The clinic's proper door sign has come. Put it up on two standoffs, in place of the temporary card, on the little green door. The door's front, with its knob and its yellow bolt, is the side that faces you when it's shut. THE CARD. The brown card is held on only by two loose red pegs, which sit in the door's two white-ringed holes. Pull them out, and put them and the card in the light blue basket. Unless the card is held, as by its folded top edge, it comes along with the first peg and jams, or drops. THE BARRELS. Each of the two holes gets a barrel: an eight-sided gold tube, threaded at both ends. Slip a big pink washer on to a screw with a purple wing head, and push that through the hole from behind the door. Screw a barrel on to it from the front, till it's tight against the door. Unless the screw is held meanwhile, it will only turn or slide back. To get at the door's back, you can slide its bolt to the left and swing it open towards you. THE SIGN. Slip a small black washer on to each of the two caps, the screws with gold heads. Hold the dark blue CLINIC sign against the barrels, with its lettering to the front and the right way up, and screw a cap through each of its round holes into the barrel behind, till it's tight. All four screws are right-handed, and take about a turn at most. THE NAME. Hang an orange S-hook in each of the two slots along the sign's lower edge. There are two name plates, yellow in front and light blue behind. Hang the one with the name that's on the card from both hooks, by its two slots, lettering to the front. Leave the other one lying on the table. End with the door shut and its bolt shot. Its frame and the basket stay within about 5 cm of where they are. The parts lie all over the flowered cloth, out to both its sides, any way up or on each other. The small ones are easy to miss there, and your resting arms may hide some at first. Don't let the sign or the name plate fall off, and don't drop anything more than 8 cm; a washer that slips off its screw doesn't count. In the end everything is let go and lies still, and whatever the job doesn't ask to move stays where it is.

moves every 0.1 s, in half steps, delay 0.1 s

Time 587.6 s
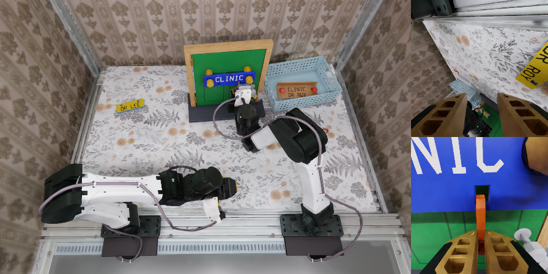C560 R524703420491501600600500509005 L514708323566569530425565513038

hold
R502498501500500500520
R502498501500500500520
R502498501500500500515
hold
R502496501
R502496501
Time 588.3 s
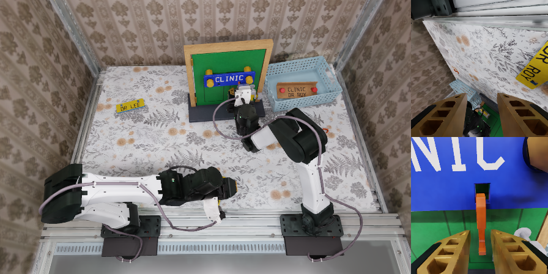C560 R524703421491502600600500509024 L514708323566569530425565513038

R502496501
R500496500
R500496500
R500496500
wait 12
R509494472498500503514
R515490444495502504514
R523488415491502506508
R517480430494502505500
R531474438487504510500
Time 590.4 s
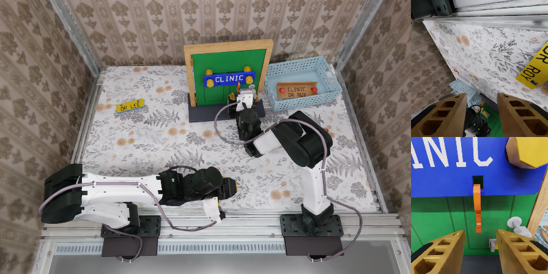C560 R525703413491505599600500509037 L514708323566569530425565513038

R551482441478508513500
R565492433468510513500
R570508440462514517500
R571538448454518518500
R572574457446524515500
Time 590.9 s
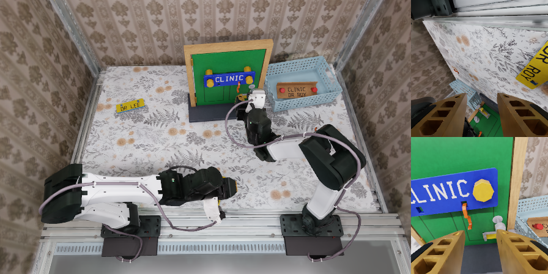C560 R532693403493513599599512506037 L514708323566569530425565513038

R576594465442528514500
R577596470442534514500
R574584475446536515500
R570560480454540518500
R569546481460544517500
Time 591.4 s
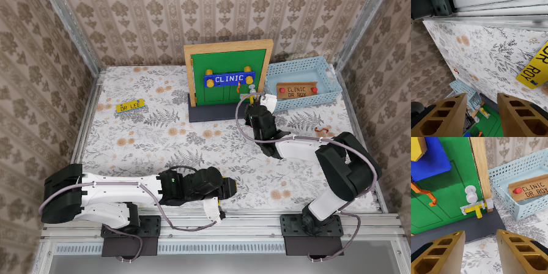C560 R543706399505543590597519485037 L514708323566569530425565513038

R573540479462548517500
R575542476464548515500
R581544475464550511500
R584550475463552510500
R584552478462554507500
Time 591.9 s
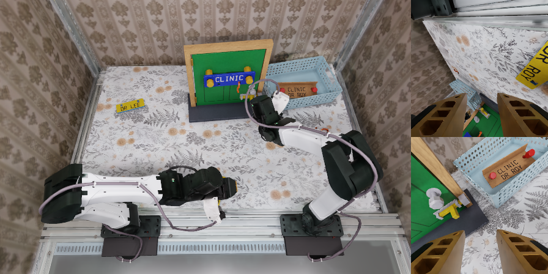C560 R553709399520561577586526457037 L514708323566569530425565513038

R586554479464554505500
R588554478464554505500
R590550477466556505500
R590548480468556506500
R587548477468554506500
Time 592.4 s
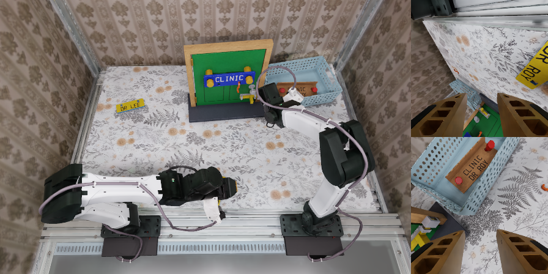C560 R567713401536573558565524428037 L514708323566569530425565513038

R586548474468554506500
R584548470467554508500
R581546465468554509500
R580546460468554509500
R577544453467554508500
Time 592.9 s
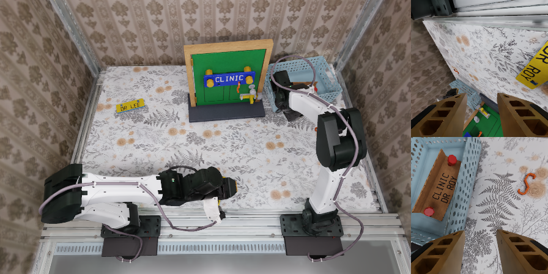C560 R582716404546581537536521409037 L514708323566569530425565513038

R575544449467554508500
R553538449469538505500
R546536445469536505500
R542534444469534505500
R543532449472534504500
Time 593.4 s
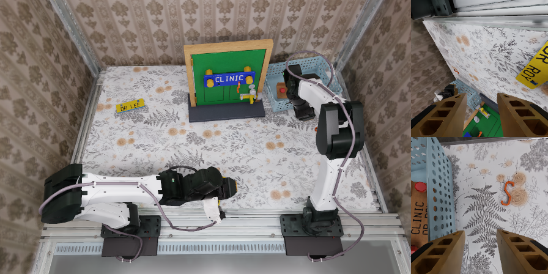C560 R594719403549585518509515402037 L514708323566569530425565513038

R535530449473526503500
R529528447473522503500
R523528450474520501500
R523526452474520501500
R524528451474520501500
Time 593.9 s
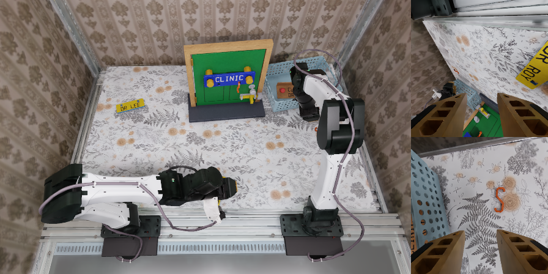C560 R600720402548587508495512401037 L514708323566569530425565513038

R523526450474518501500
R523526450474518501500
R521526451474518501500
R515524454474514501500
R509524454476510502500
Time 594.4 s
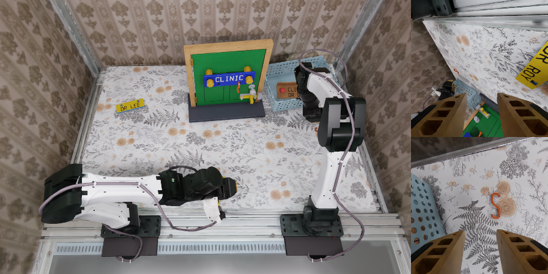C560 R603721401548588502485510402037 L514708323566569530425565513038

R505522456476506502500
R504522458477504500500
R505520459477504500500
R505520459477504500500
R504518461480504500500
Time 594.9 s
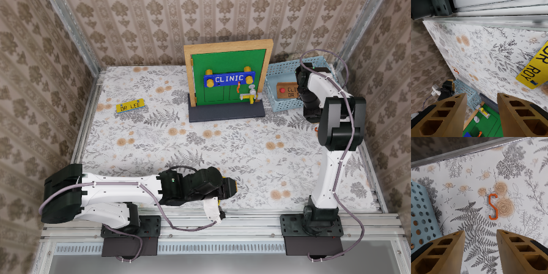C560 R604722399548588499483508402037 L514708323566569530425565513038

R503512470484502501500
R500504480490502500500
R500504487493500500500
R500504493
hold
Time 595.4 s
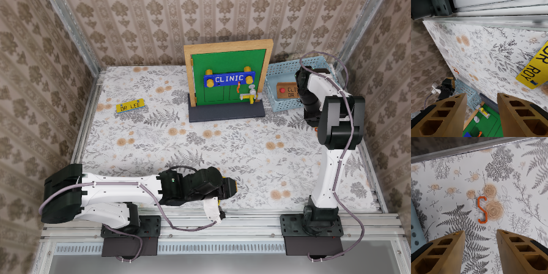C560 R604724395547588491482500402037 L514708323566569530425565513038

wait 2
R506522499
R510540497
R514554495
R512546501
R510540510
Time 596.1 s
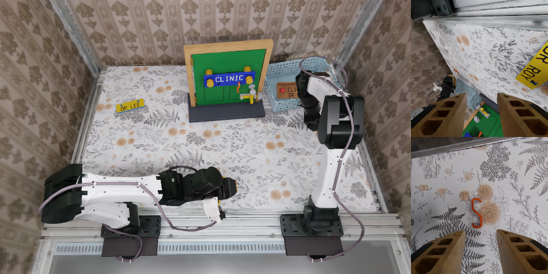C560 R606728393547587488481497402037 L514708323566569530425565513038

R508532516508496499500
R508532513507496500500
R509532512506496499500
R507530510503496500500
R507528510503496500500
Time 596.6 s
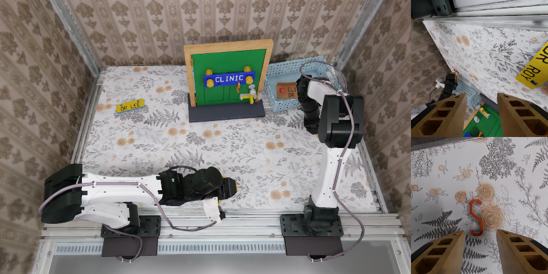C560 R607733393547587488480498402037 L514708323566569530425565513038

R506528509503494500500
R507528508506494499500
R507522508506494499500
R506516509506496499500
R503508512506496499500
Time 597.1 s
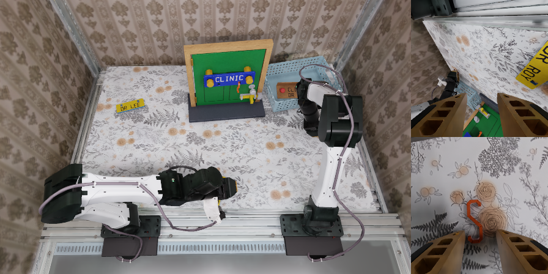C560 R608737392547587488480498402037 L514708323566569530425565513038

R502508511503496500500
R502506511
R503506510
R502504511506496499500
R502504511
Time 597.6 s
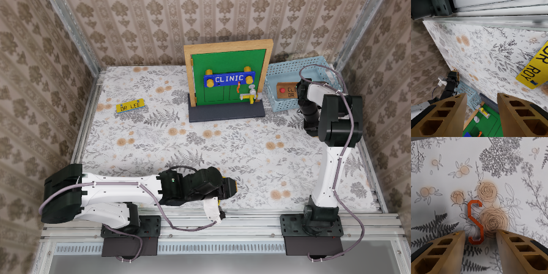C560 R608737392547587488480498402037 L514708323566569530425565513038

R502504511506496499500
R502504511506496499500
R502504511506496499500
R502504511506498499500
R502504511506498499500
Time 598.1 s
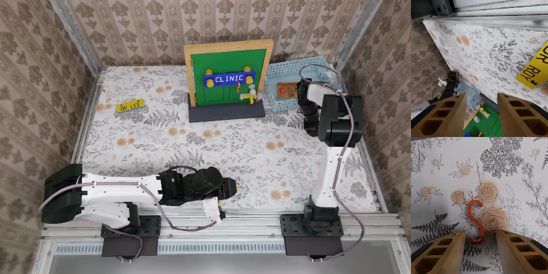C560 R608737393547587489481497402037 L514708323566569530425565513038

R501504508
R499504504
R499504502
hold
hold
R498504499502500501462
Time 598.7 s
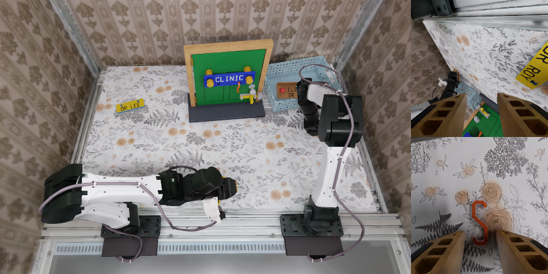C560 R608737394548587490482499402037 L514708323566569530425565513038

R498504499502500501462
R497504498500500503484
R495502496500500503484
R495502496500500503484
R495502496
R495502496
R495502496
R495502496
R495502496
R495502496
R495502496
R495502496
R494472495501502506490 L514494511498490493486
R492442494503504510490 L530488523494480485486
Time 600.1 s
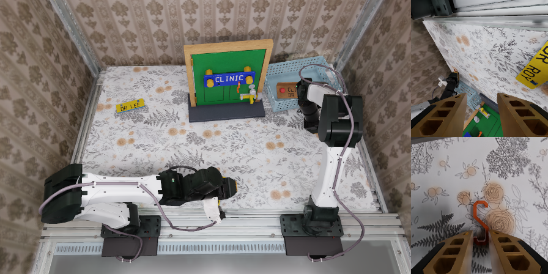C560 R608737394549587491482500402017 L514708323566569530425565513035

R492426494503504510490 L539484529493476482492
R483418490509510522490 L556476539491468476500
R477412488515514531490 L567460547489460467500
R471414486520518540490 L577452555487456460500
R468422483521520543490 L577452557487454458500
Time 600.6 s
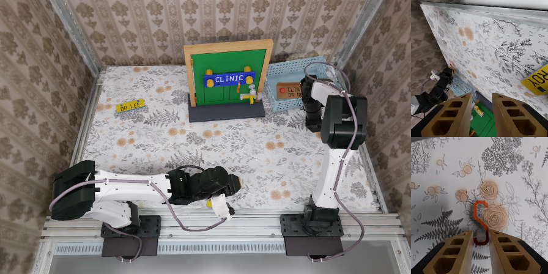C560 R607733394539592492479501402017 L520708326565567536429570499025

R460434480519520544490 L574456558485454456500
R454444475518520546490 L573456557485454454500
R449452472516518549490 L569458559485454454500
R447452478519518549490 L567458560484454451500
R445452484520518550490 L566460562484454451500
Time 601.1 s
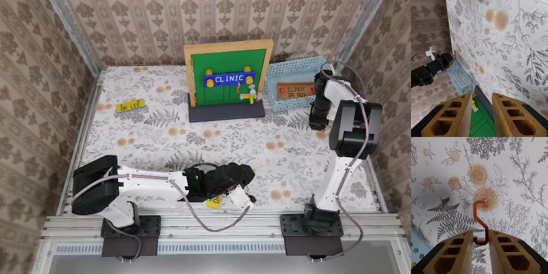C560 R602727391514599500468505405017 L531705333567558546446581477025

R442454491522518551490 L563462562485454449500
R442454501525516551490 L561464563484454448500
R441454506526516552490 L556464562485456446500
R441454509526514552490 L553466562485456446500
R440454510528514553490 L552466561483458445500
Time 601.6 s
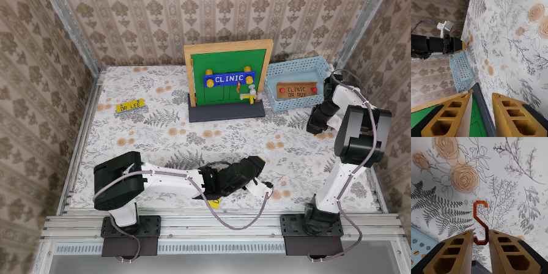C560 R595726388486599508459501409017 L541704341567548557472587459025

R440452513528512553490 L550468560485458444500
R439452512528512553490 L549472559485458444500
R439448515528510553490 L546476559485460444500
R440444513528510556490 L543478559485462444500
R445438514528510556490 L539480559484462441500
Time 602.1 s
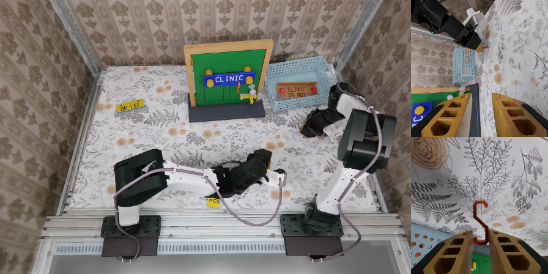C560 R586726387460590518453497412017 L549703348564538566503585448025

R446434512530508557490 L535482556485462439500
R447428511531508555490 L532484554485464439500
R448422509531506555490 L531486553485464439500
R451416506531506555490 L528488553485466439500
R455414504533504557490 L525490554487466438500
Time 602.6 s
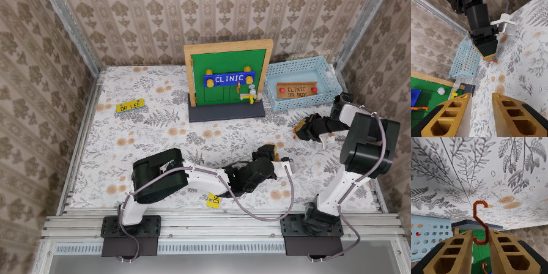C560 R579723385437572530450492414017 L555705355560528575535575444025

R458410499531502558490 L521496553487466438500
R462408497531502558490 L519500552487466438500
R465402494533500557490 L518502553487468438500
R467400488534500558490 L515504554487470438500
R473404490530498550490 L514502555491474448500
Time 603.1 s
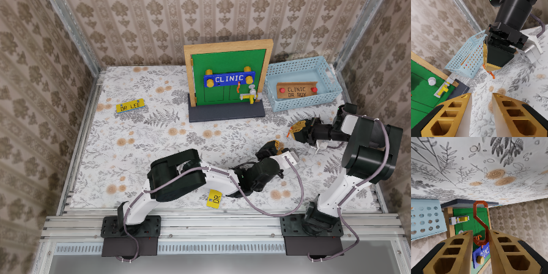C560 R574717382421547539450488414017 L559708361554519582563556446025

R480412493526498542490 L512500554494480461500
R487420498523496532490 L511496548497486470500
R488428496520498527490 L509496542498488476500
R489434494516498525490 L508500536498490479500
R489438494514498521490 L509506532499492482500
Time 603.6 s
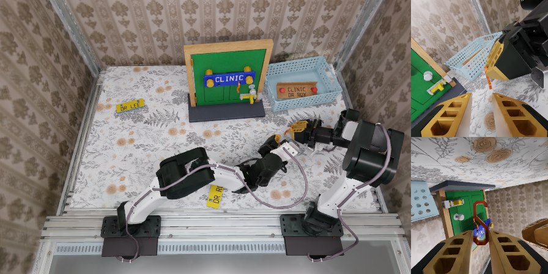C560 R572711380415529543452487414017 L562708368549513586576542450025

R491438496514496521490 L509510532499492484500
R492440497514496521490 L508510533500492487500
R492442494513498520490 L507508530500494487500
R494448495511498516490 L504508525500494490500
R492450497509498514490 L503508520500496490500
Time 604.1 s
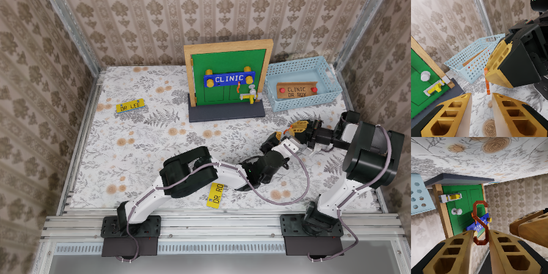C560 R571709379413523544452487413017 L563708371548512587578539451025

R494448501510496513490 L502508517500496490500
R494450501510496513490 L502508517500496490500
R496452499509496512490 L502508517499496492500
R497456500508498509490 L502508517500496493500
R499466502505498506490 L500508513500496493500
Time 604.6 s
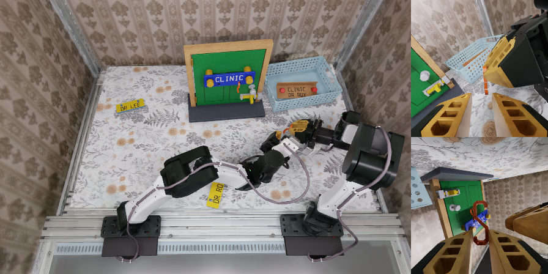C560 R571707379413520544453488413017 L564709371548512587579538452025

R499478502 L500502507
R500490503
L502492501
L500494500
R500504500
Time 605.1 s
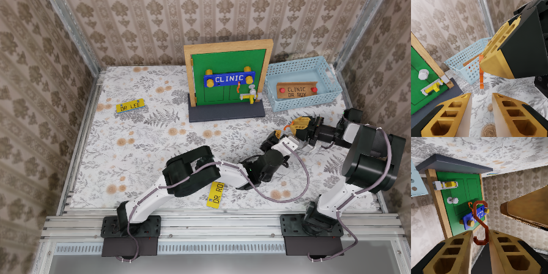C560 R571703379412516544454489412017 L564709373547510588581535453025

R500504500
R502504501
R500504503
R500504503
R502504501
R502504501
R502504501
R500504500
R500504500
R500504500
R500504500
R500504500
R500504500
R500504500 L506506515
R500504500 L513508527
R500504500 L518510533
R500504500 L518510536
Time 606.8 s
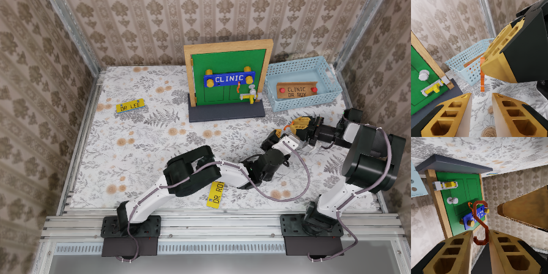C560 R571702379412516544454488412017 L564709375546509588582534454025

L516512529
L519514522498502506500
L520514517497504508500
L518516516497504508500
L516518519497504508500
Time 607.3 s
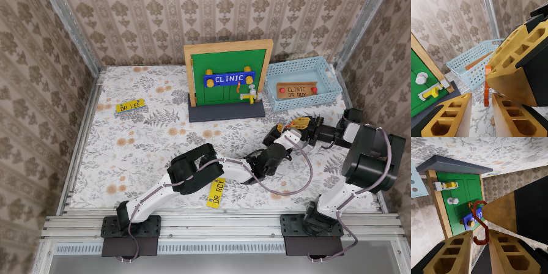C560 R571703379412516544454488412017 L566709380544508589584533456025

L514518518497504508500
L512518514497506508500
L510516507497506508500
L510512503498506506500
L510512503498506506500
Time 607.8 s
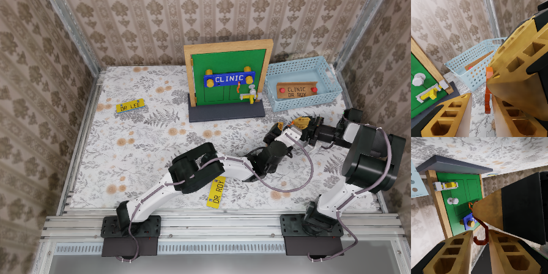C560 R571703379412516544454488412017 L567710382544508590583534456025

L510512503498506506500
L509510502498504506500
L504508501
L502504501
hold
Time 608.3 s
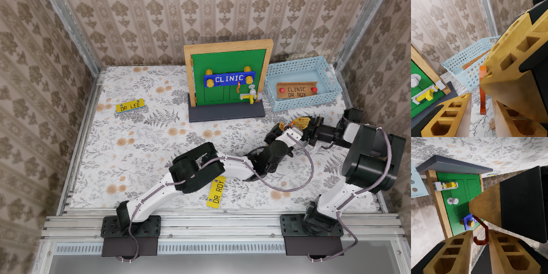C560 R571703379412516544454488412017 L568711382545510588582535454025

hold
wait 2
L500502503
L501504506501500498500
L501504506
hold
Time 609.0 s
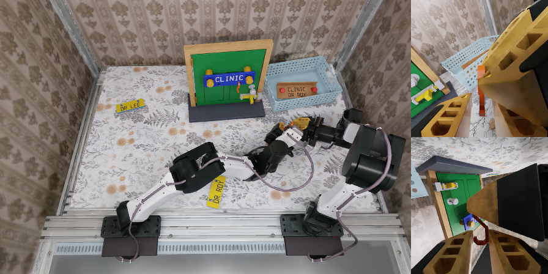C560 R571703379412516544454488412017 L569712383546511588581535454025

L502496501
L503490500
L503490500
L501492498
L501494498
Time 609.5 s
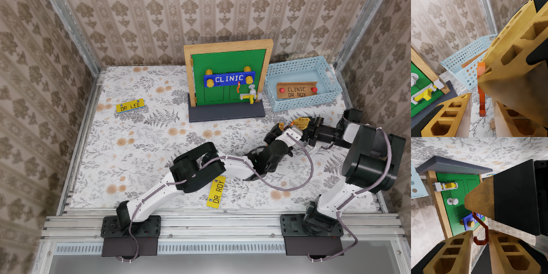C560 R571703379412516544454488412017 L568713383545511588581536454025

L501494498
L501494498
L501494498
L501494498
L501496498
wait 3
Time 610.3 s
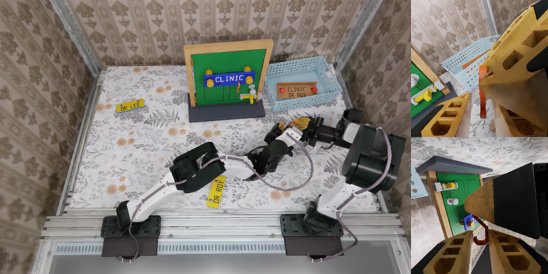C560 R571703379412516544454488412017 L569712383546510588582535454025

hold
L500500500500500500476
L500500500500500500476
L500500500500500500491
hold
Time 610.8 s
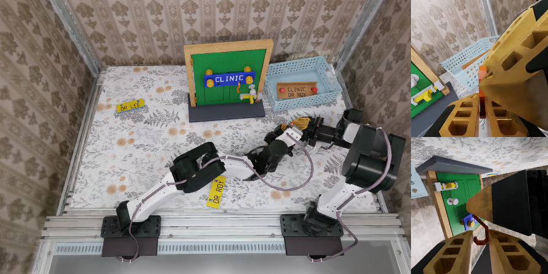C560 R571703379412516544454488412017 L569712383546510588582535454005

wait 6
R500500500500500500522
R500500500500500500522
R500500500500500500518
hold
hold
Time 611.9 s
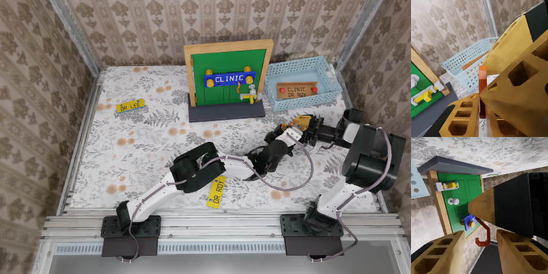C560 R571703379412517544454489412037 L569712383546509588582534454005

L498504499
hold
L498504499
R509496494 L500504500
R517496490 L500504500
R521492488
R521488488
R517484488
R515484486
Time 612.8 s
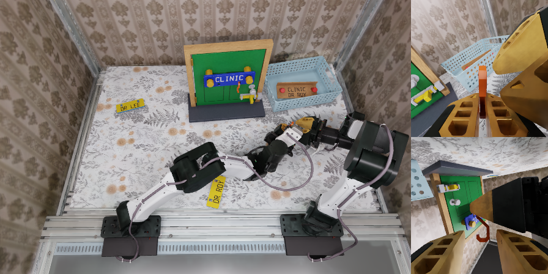C560 R574704378412517544453488412037 L569712383546509588582534454005

R516484489
R516484489
R510484493
R505484494
R502486497
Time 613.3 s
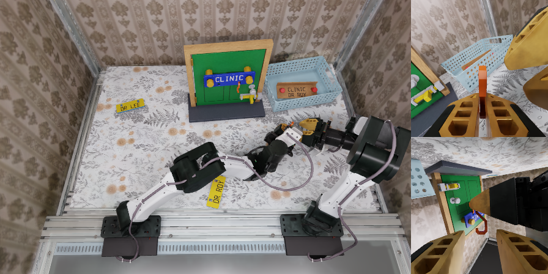C560 R576703376412517544454489412037 L569712383546509588582534454005

R504488501
R505488504
R505488504
R505490504
R502494501
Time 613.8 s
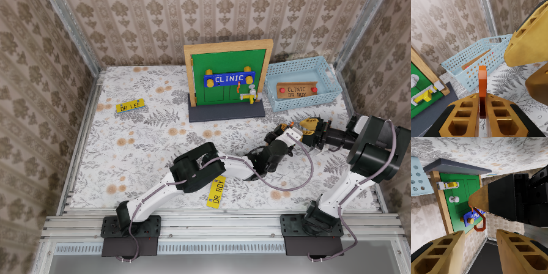C560 R577702376412516544454490412037 L569712383546510588582535454005

hold
hold
hold
L471492506498494496496
L442484511499486492496
L434482511497486490496
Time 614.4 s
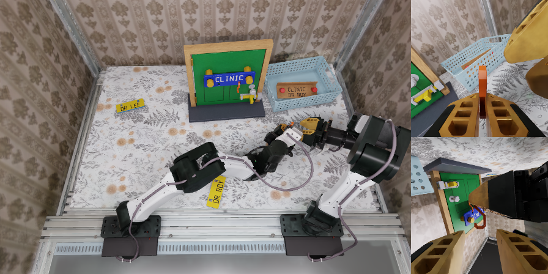C560 R577702376412516544454489412037 L568714383546511588581536454005

L420452528500478480496
L418404544507474468496
L415380547510470460496
L410378548512470457496
L407390545511468458496
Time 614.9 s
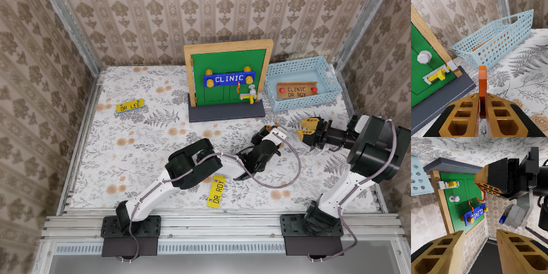C560 R577702376412516544454489412037 L554719388536515592585536461006

L407404538510470460496
L404410536509470462496
L401410533511470461496
L403408530511470461496
L401406529513470462496
